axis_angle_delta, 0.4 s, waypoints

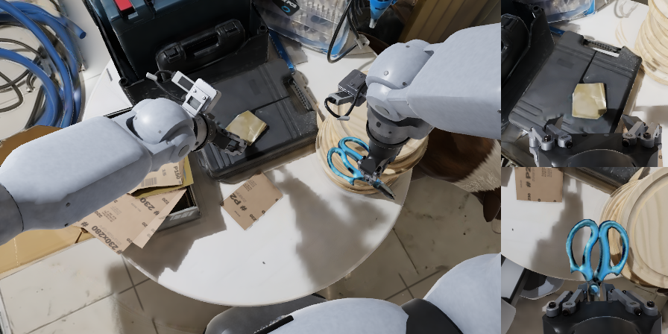R 252 -306 231, -16 -5 -99, 36 -93 -1, 22. L 493 -116 155, 21 -45 -87, -91 -41 -1, 90. Camera 129 13 1021, 29 -15 -94, -44 -90 0

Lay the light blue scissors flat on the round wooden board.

right position: 6.8 -8.1 1.1; rotation: -0.09 -0.02 1.00 6.3; gripper: 0.0
left position: 0.0 0.0 0.0; rotation: -0.24 0.52 -0.82 0.1; gripper: 9.0
